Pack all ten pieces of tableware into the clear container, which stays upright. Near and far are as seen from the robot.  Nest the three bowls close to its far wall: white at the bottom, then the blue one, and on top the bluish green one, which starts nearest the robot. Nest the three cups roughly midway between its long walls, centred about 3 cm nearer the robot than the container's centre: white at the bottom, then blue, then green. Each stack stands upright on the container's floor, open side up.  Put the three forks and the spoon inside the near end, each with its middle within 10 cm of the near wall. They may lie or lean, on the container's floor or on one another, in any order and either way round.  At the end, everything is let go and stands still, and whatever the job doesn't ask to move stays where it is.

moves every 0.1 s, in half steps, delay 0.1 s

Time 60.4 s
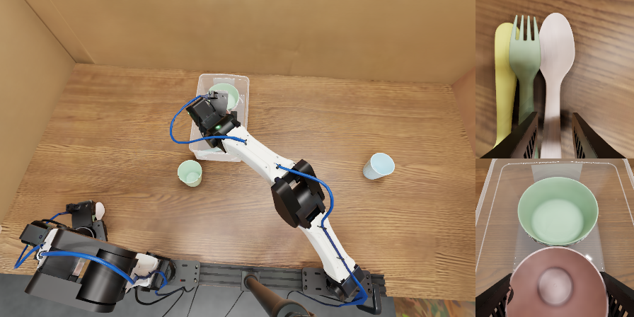C567 R484693370500570572600502499075 L394713277489594532596502526030

R509546489491500493490 L504514496
R507536491494500494490 L506512496
R506522496496500496516 L504512496
R504506498498500500516 L504510496
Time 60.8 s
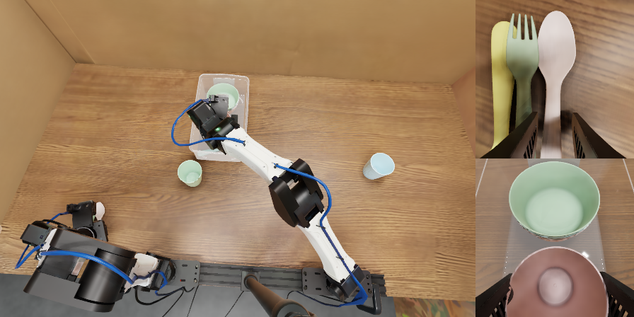C567 R485698369502572570600499499075 L394713277489594532596502526030

R496460506504500506514 L504510496
R493418513509500509500 L502506498
R518400505506504506500 L500504498500502500470
R542384501504506506500 L500502498500502500470
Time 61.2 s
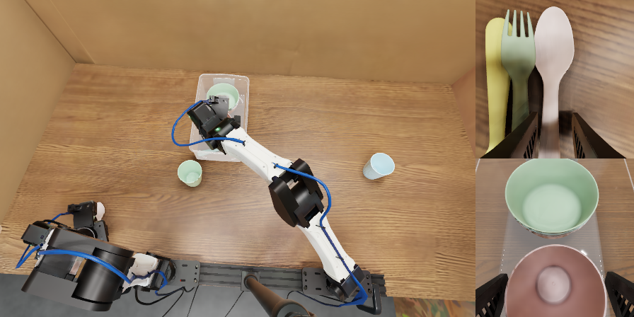C567 R486698369503573569600498499089 L394714277491594532597501526030

R577392486502506504500 L498502496498500500486
R603392480505506508500 L498502496498500500486
R630404476505508508500 L498502496498500500486
R640418471505508508500 L498502496
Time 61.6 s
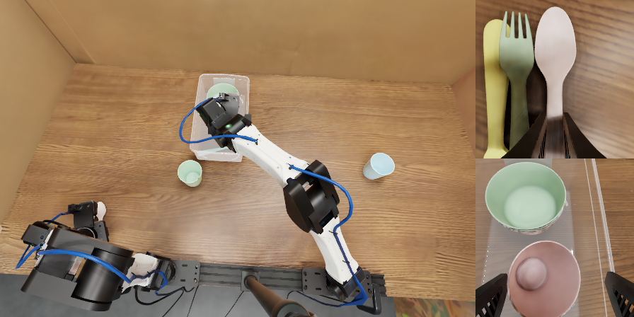C567 R497690364506575566600495496089 L394714277491594533597500525015

R652434466503506508500 L480468506501502510490
R653442460501506508500 L465436515504502520490
R657444455501504508500 L489406535504514520490
R657448455501504508500 L511382557504526520490
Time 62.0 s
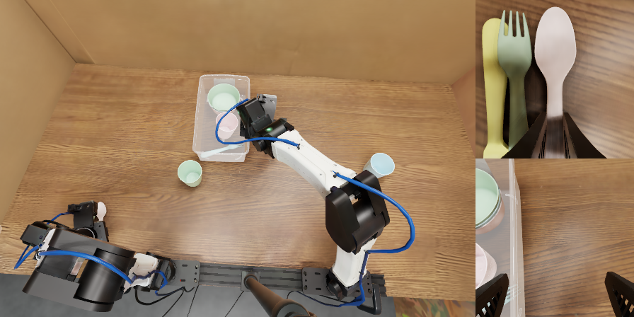C567 R524685358510576564599496489089 L395712277492594532597500524015

R657452455501504508500 L559382582501540514490
R655458455501502508500 L588390595499548510490
R653464454498502506500 L608400602499552508490
R653466452498500506500 L613406603499552508490
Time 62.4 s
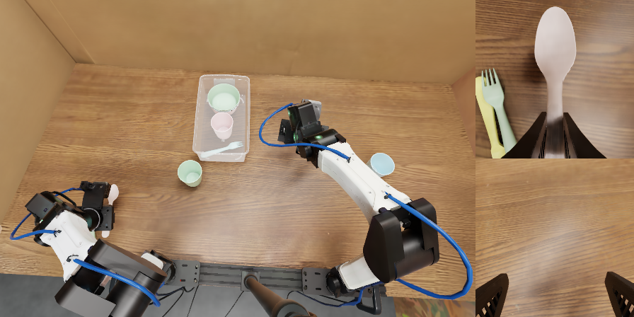C567 R554682350514578561598497482089 L408696289500595531600501497015

R650470450498498506500 L614416601496554506490
R648476446496496506500 L616424601494556506490
R644478446496494504500 L619428603493558509490
R640480447496492504500 L623434603493560509490
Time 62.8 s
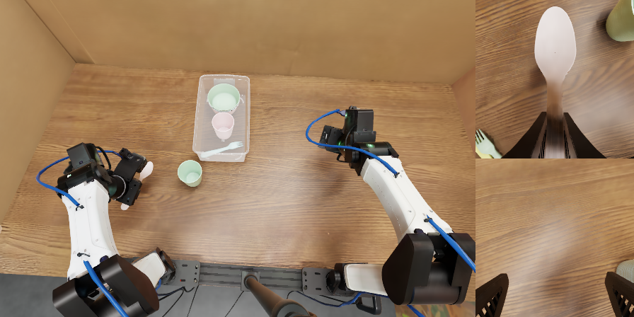C567 R583681342517581557597498474089 L430685305510597524591500459015

R637484453498488504500 L623432605497562510490
R633488457498486506500 L623434603501562512490
R603496464500480506500 L620440599503560512490
R576504474500474506500 L618446593503558512490
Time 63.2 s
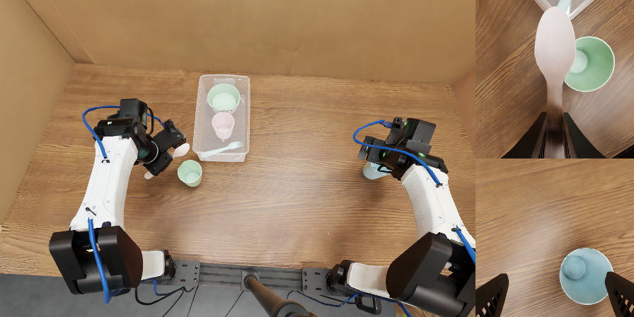C567 R611683333518584551595498470089 L452676321514598513569499428015

R536510495504474504500 L611454587503554510490
R511512507508478501500 L607460584505552510490
R497498514512484499500 L598478568503546510490
R491498507506490504500 L593492557501542508490
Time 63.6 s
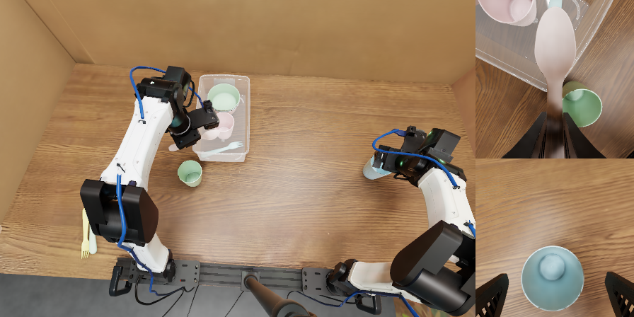C567 R619687330513585552597499478089 L470671336513599506544500410015

R492494503504494504500 L576514546501534508490
R494490504504496504500 L564532543502530506490
R494484504506496504500 L538530527504520504490
R494478506508496501500 L522520520508512501490
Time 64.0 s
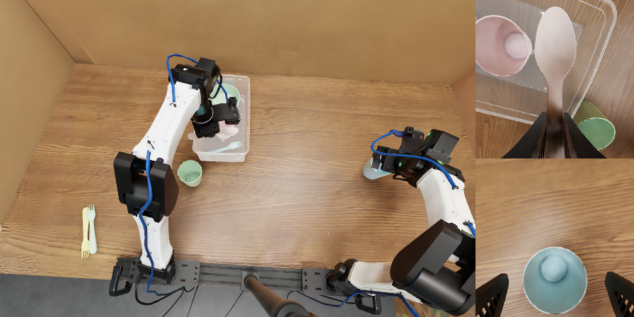C567 R618688330512584552598499480089 L481677343510599501528498404015

R494480506508496501500 L511500511510506501490
R496480504506496502500 L506498498504504502490
R496480504506496502500 L506494494
R496480504508498501500 L508490495
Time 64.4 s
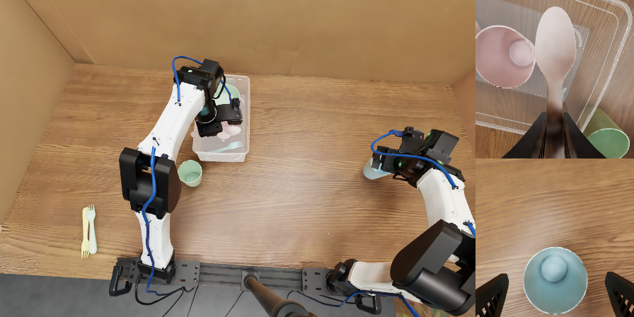C567 R618688330512584552598498480090 L482679345510599503525500403015

R496480504508498501500 L508490495
R494480504508498503500 L508490495
R496480504506498502500 L508490495
R498482504506498502500 L506490496
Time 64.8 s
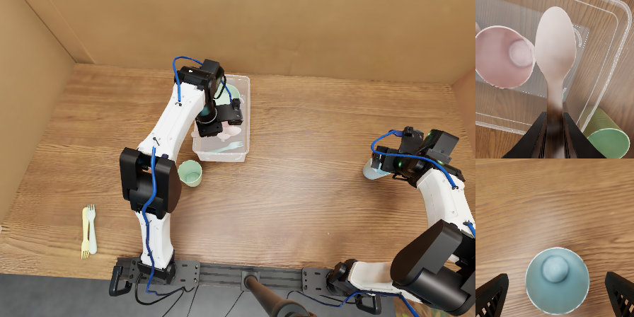C567 R618687330510584553598500481090 L483679345510599503524501403015

R502482502 L504490498
R502486502 L500490498
R502490502 L500490498
R502496502 L500490498
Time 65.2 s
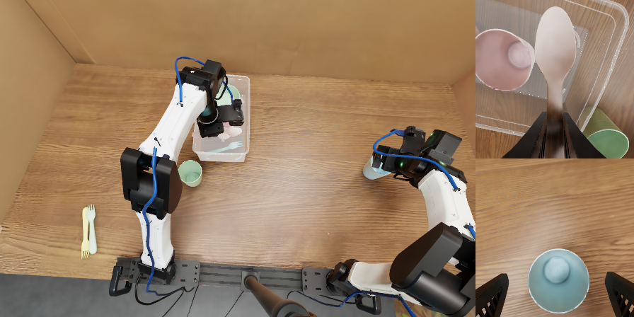C567 R617686331510583555598501482090 L483680345510599503523501403015

R502496502 L500490500
R502496502 L500492500
R502496502
R502496502
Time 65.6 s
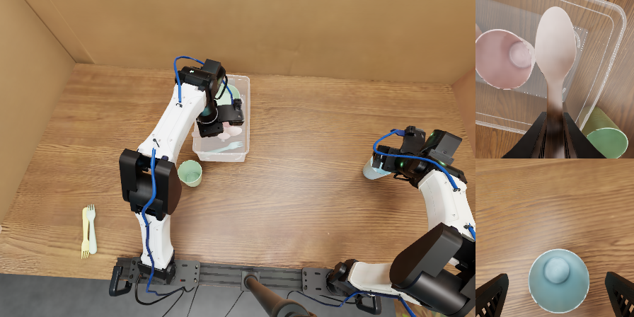C567 R617686331510583555598501482090 L483678345510599504523502403015

R502496502
R502496502
hold
hold
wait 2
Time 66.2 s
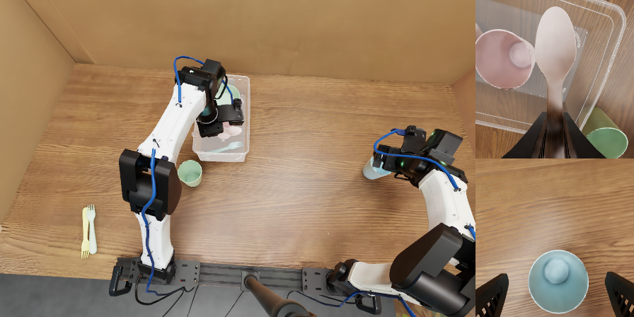C567 R618685331510583555598501482090 L483678345510599504523502403015

hold
R501534492496502502500 L509532491492500503490
R503568482492504505500 L517564481486500505490
R501584482492502505500 L517584483482498505490
R492600477487500507500 L511594487481496508490
R491590483489500507500 L504600498481494508490
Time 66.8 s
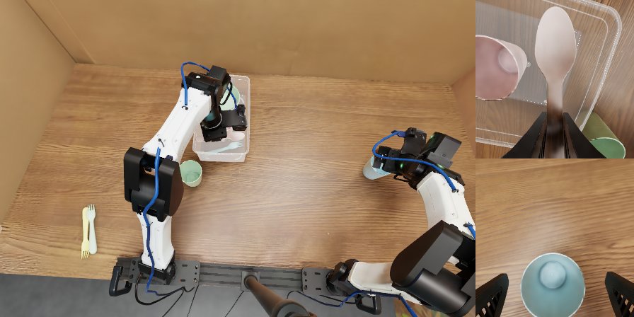C567 R619688331511581557598500481090 L486683343509600501522499403015

R491578487492500505500 L500612496479494508490
R491564489492500505500 L498604496481496508490
R491558487492500505500 L498594496483496507490
R489550485492500505500 L498576498484498505490
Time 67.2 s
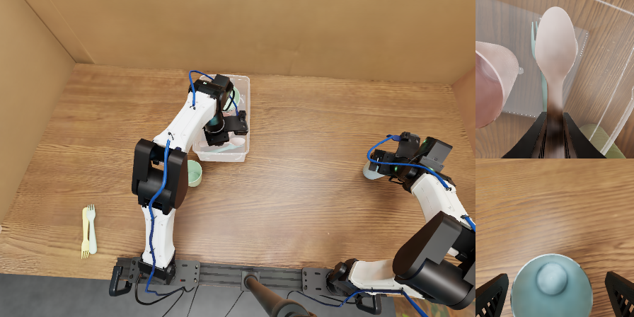C567 R620694332512581557598499481090 L487694344507600496524495403015

R489546483490500505500 L498566496486498505490
R487544483490500505500 L496552496488498505490
R489542485490500505500 L496544496490498503490
R489542483490500505500 L496540496490498503490
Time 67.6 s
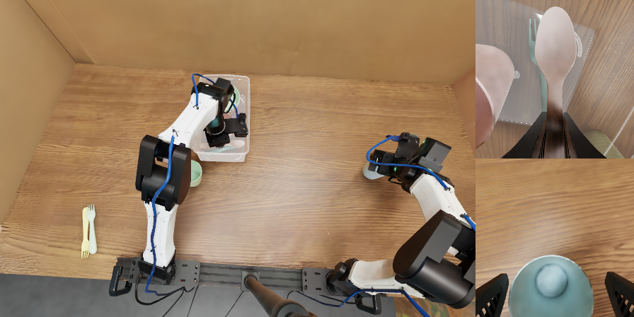C567 R620695332512581558598499481090 L487698344506600494525493403015

R489534487492500505500 L496540496490498503490
R493520493494500502460 L496540496490498503490
R498506498498500500460 L496538496490498503490
R500500500500500500460 L496532498492498503514
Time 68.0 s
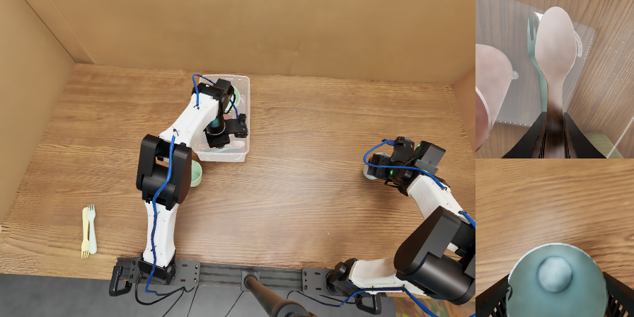C567 R619699330510583555598501481075 L486700344506600492525491404015

R500500500500500500460 L498516500498498500508
R500500500500500500460 L501474516508498497506
L504440526514500495500
R501460514506498496490 L500406522516498495500
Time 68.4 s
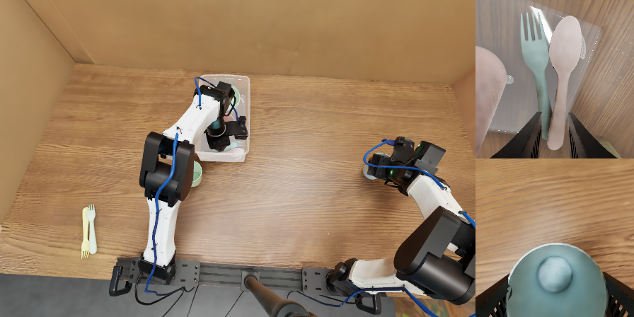C567 R619699330510583555598501481075 L487702344505599491525490404023

R502420526513496491490 L495380518516494495500
R467398533513490491490 L463354491511480493500
R433376543513484491490 L434332475513466491500
R392374553515480493490 L402344450515452489507
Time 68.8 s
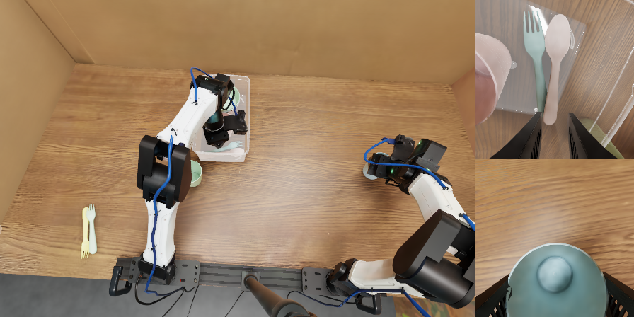C567 R617697329509584553598501482075 L485694343505599489527488405023

R374386554516484497490 L390370429515446489507
R361402549514488501490 L380418407511444489500
R359410547512490501490 L380452403509442489500
R359422549510492501490 L376480406511438491500
